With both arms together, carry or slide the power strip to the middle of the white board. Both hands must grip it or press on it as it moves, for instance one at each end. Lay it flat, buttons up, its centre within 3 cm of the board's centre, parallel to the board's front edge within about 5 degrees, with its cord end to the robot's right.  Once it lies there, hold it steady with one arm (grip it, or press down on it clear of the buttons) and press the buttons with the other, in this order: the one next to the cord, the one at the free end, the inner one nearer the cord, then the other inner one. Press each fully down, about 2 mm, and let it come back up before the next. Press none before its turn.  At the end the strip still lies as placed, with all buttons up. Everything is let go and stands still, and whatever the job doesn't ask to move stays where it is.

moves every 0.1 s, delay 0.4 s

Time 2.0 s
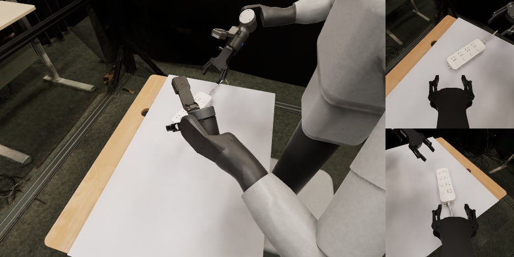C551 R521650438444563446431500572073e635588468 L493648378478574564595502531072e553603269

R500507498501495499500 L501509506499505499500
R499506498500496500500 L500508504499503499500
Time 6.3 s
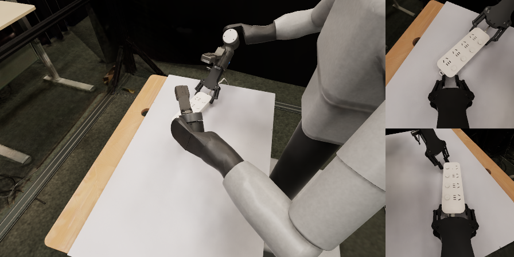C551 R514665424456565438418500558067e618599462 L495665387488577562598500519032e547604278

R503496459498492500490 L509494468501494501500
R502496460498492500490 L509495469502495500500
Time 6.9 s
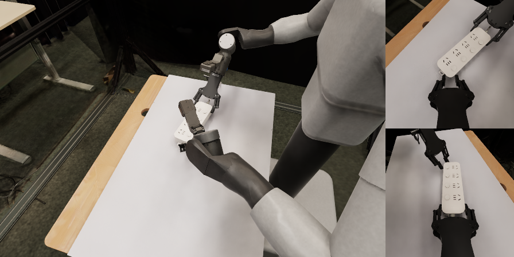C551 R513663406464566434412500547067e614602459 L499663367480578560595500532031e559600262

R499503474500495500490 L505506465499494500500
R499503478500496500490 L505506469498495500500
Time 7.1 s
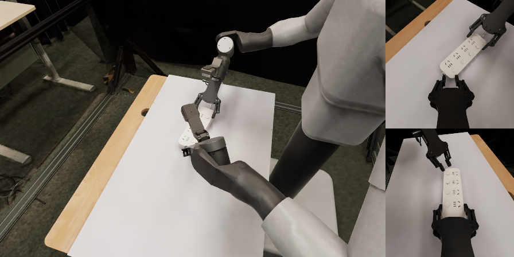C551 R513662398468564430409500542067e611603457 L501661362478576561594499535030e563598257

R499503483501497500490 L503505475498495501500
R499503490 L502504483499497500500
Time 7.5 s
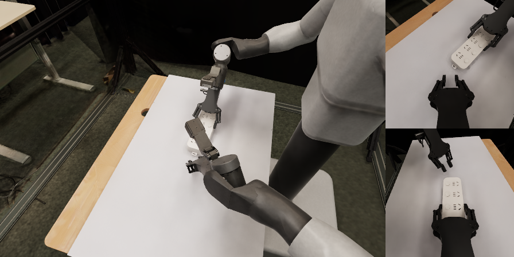C551 R513663386474564428406500534067e606606453 L504662349473576559591499542030e571591249

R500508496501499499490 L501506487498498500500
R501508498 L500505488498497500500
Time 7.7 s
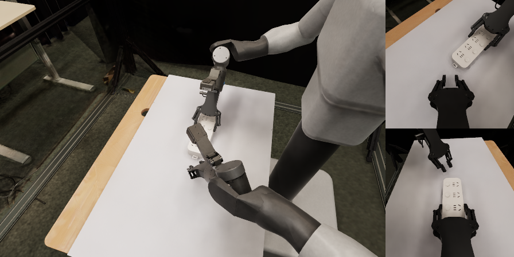C551 R513663382476564427405500532067e604606452 L505663345471576558589499545030e573589247

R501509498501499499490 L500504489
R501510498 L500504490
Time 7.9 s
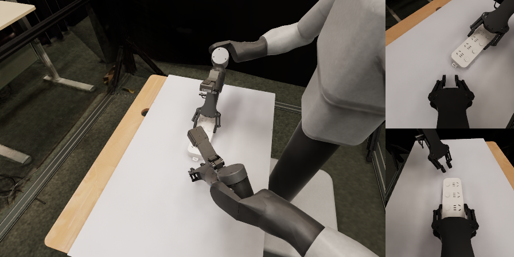C551 R513663381477564426405500530067e603606451 L506663344471576558589499545030e574588246

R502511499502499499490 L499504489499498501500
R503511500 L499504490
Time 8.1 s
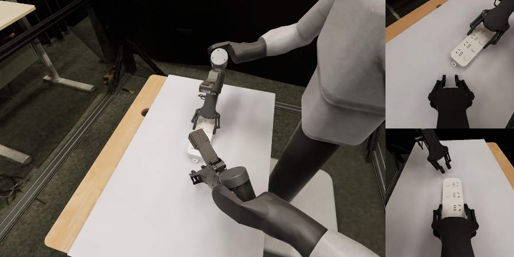C551 R512663379477563426404500529067e602607450 L506664342471576558588499547030e575587245

R503511502 L499503493
R504511503 L497501495
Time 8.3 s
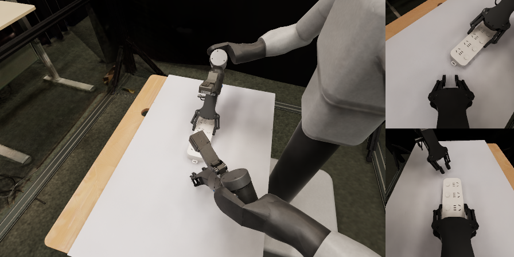C551 R512663379477563426404500529067e602607450 L507665341470576557588499547030e576587245

R504510504 L497501495
R504510504 L497501496
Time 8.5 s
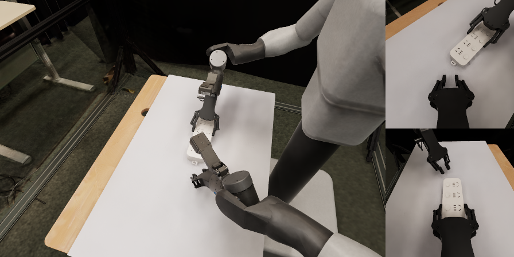C551 R512663378478563425404499528067e601607449 L507665340469576557588499548030e576586244

R504510504 L497501496
R504510504 L497501497
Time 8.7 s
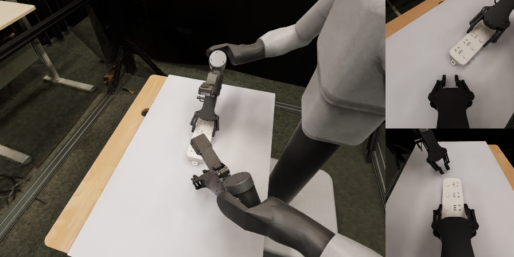C551 R512663377478563425404499527067e601607449 L508666339469576557587499549030e577585244

R504510504 L498501497
R504510504 L499501498
R504510504
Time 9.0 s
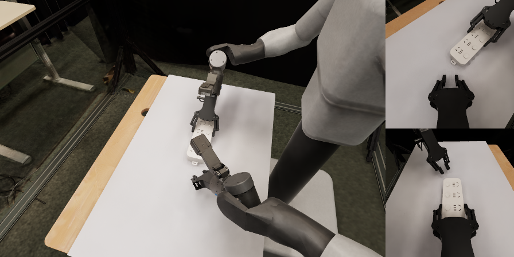C551 R512663377478563425404499527067e601607449 L507666339469576557587499549030e577585244

R504510504
R504510504
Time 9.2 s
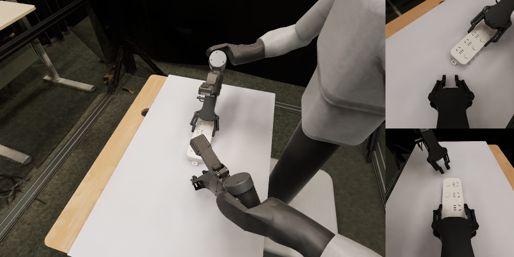C551 R512663377478563425404499527067e601607449 L507666339469576556587500549030e577585244

R502505502 L502499502500500500527
R500500500 L504498504500500500527
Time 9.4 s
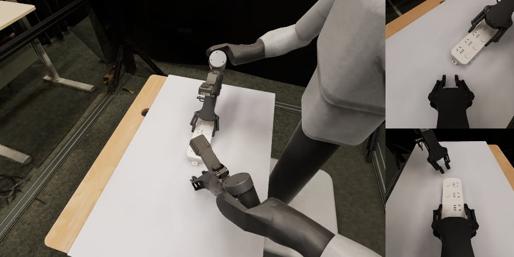C551 R512663377478563425404499527067e601607449 L507666338468576556587500549030e577585244

R500500500501500498514 L507496510501501500518
R501500500501500499506 L509495513
L510494515
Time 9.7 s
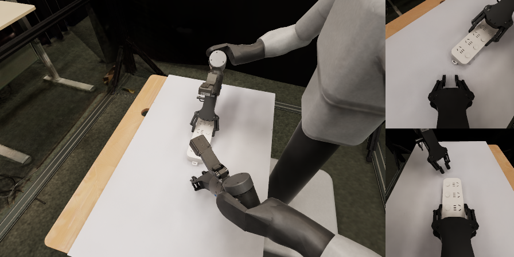C551 R512663377478563425404499527067e601607449 L507666338468577556587500549034e577585244

R499500502 L510494516
R502502517 L509495515
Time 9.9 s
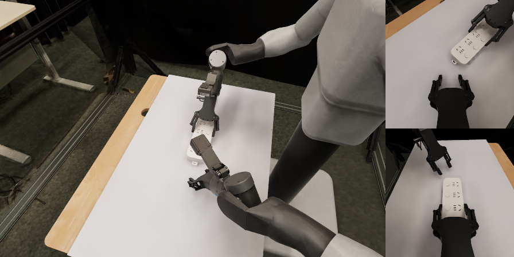C551 R512663377478564426404500528067e600607449 L507666338468577556587501549053e577585244

R505502528 L507495513
R506501530 L505496511
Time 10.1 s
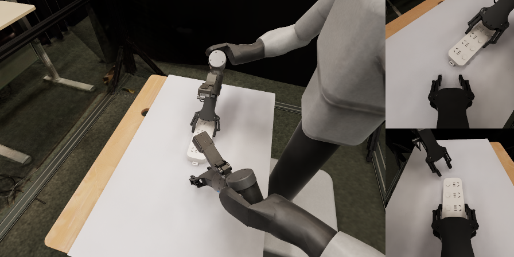C551 R512663376480564426404501527071e600607449 L509665341468577556587500549056e577586244

R503500517 L503497508
R502502513 L502498507
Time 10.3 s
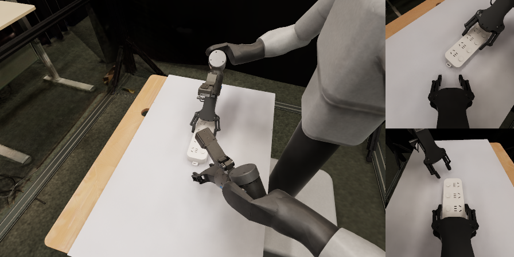C551 R512663377480564426404500527072e600607450 L511664343469577556587500549056e578587245

R503503513 L501498507
R503504516 L501498508
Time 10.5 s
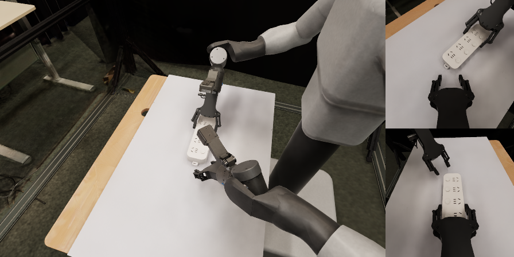C551 R514664383479565427404500527072e602606452 L512664345469577556587500549056e578588246

R502503513e502494509 L500498507
R502503511e501494509 L501498506
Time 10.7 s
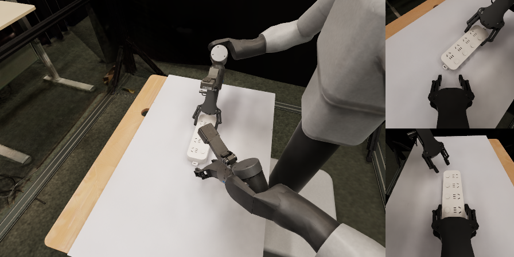C551 R514664386479565427404500527072e603605453 L512663346469577556587500549056e578589246

R501503510 L501499505
R501502508 L501499505
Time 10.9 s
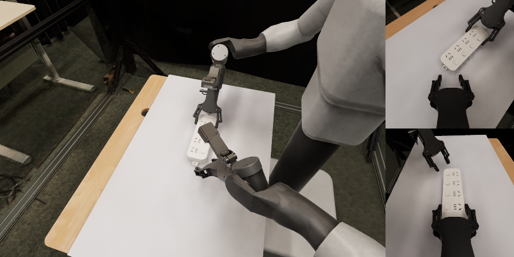C551 R515664388479565427404500527072e604604454 L512663347469577556587500549056e578589247

R500502508 L501499505
R501502509 L500499505
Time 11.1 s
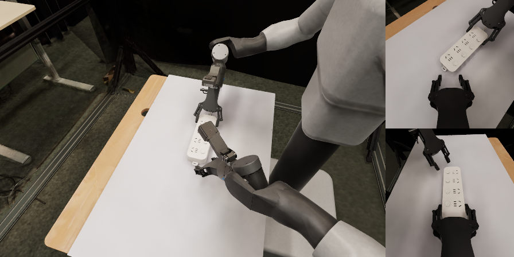C551 R516665390479564426404500527072e605603456 L512663348469577556587500549056e578590247

R500501507 L501499504
R500500504 L500499502
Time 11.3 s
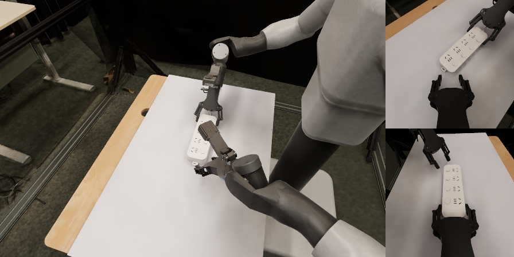C551 R516666392479565427404500527072e605603457 L513663348469577556587500549056e578590247

hold
L501499502
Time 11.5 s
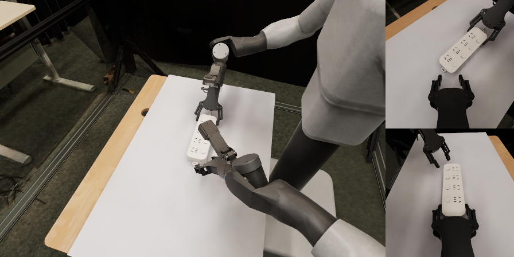C551 R516666393479565427404500527072e605602457 L513663349469576556587500548056e578591248

L501499502
hold
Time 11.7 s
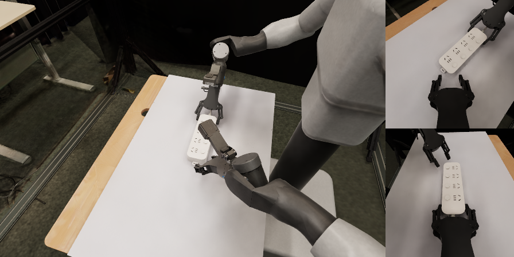C551 R517666394479565427404500527072e605602457 L512663349469576556587500549056e578591248

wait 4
L499502503
L498504505
L497506505
L498506505
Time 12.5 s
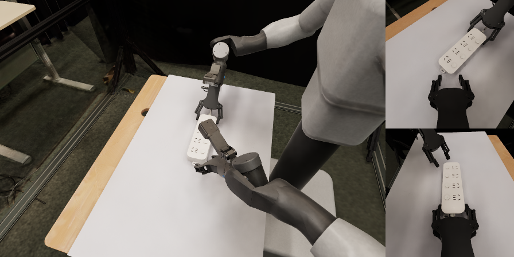C551 R517666394479565427404500528072e605602458 L513663350469576557587500548056e578591248

L498506505
L498505505
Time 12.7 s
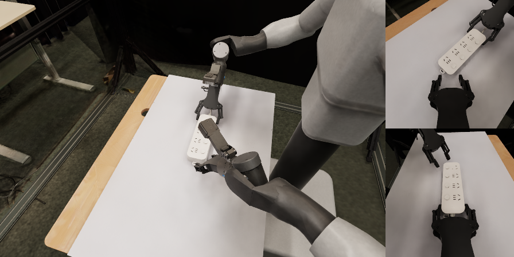C551 R517666394479565427404500528072e605602458 L512663350469576557588500548056e578592249

L498504502
R500500500500500500486 L499502500499499500473
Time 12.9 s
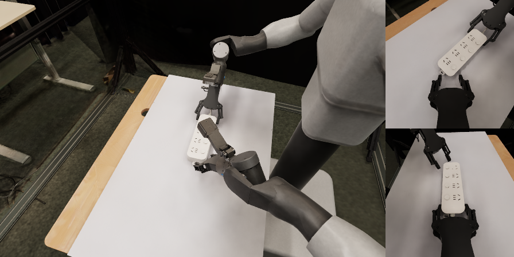C551 R517666394479565427404500528072e605602458 L512664352469576557588500548056e577593250

R500500500500500500486 L499501499499499500473
R500500500500500500490 L500500500500500500482
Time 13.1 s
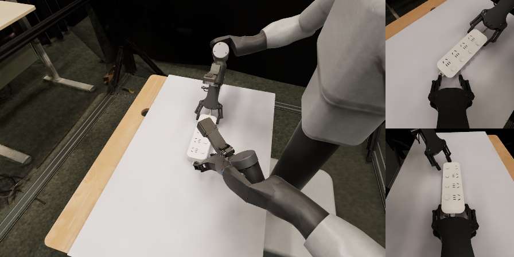C551 R517666394479565427404500528072e605602458 L512665353469576557588500548056e577594251

R500500499499500500491 L500499501501500500495
R500500499499500500491
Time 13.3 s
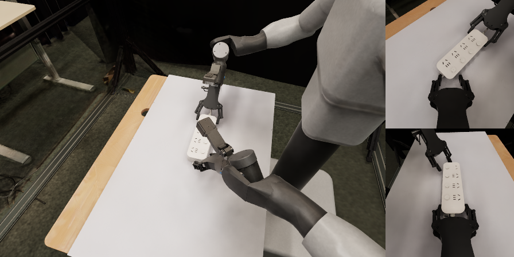C551 R517666394479565427404500528070e605602458 L511665353469576556587500549051e577595252

Re498497503
Re498497503
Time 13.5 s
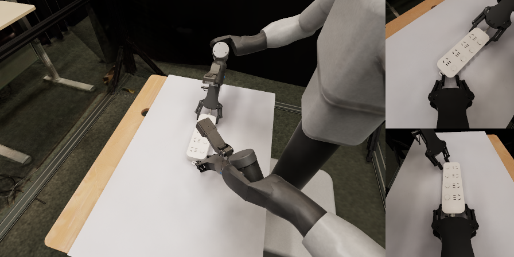C551 R516666395479565427404500528067e605602458 L511666353468577555587500549034e577595252

L501500501500500500506
hold
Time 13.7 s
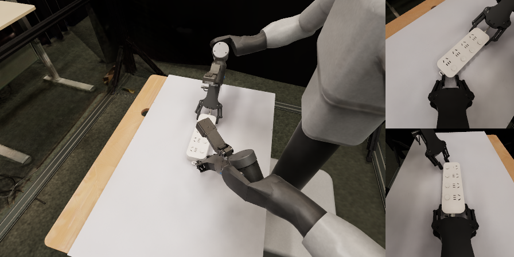C551 R516666395479565427404500528067e605602458 L511666353468577556587500549033e577595252

hold
hold
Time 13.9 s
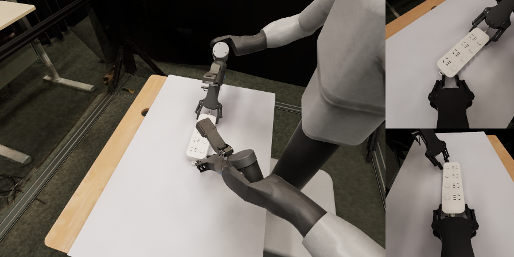C551 R516666395479564427404500528067e605602458 L511666353468577556587500549033e577595252

R500497489 L496496496
R499494479 L492493491
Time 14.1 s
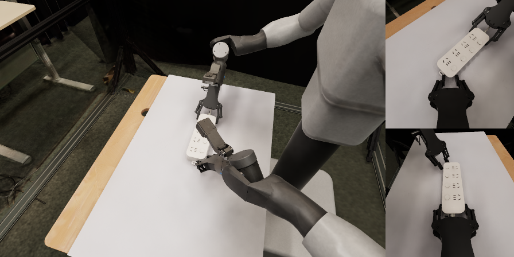C551 R516666395479564427404500528067e605602458 L511666353468577556587500549032e577595252

R497494471 L490494483
R498496470 L492496481
R499497472 L494497483
R500497475 L495497486
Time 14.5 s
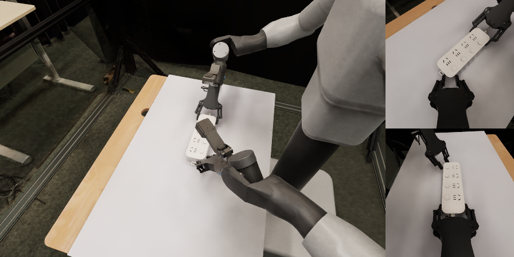C551 R516666393478565427404501529067e605602458 L510666351468577555587500549032e577594251

R501497481 L496496492
R501498484 L497498494
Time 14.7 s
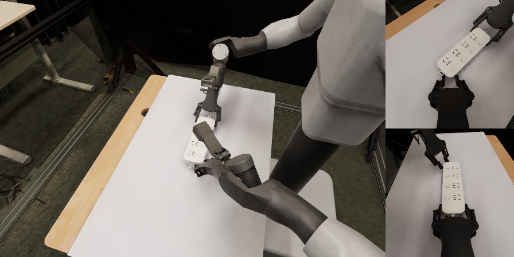C551 R515665389478565428405500530067e604603457 L509665347468577555587500549032e576592249

R501499486 L498499495
R501500487 L498500495
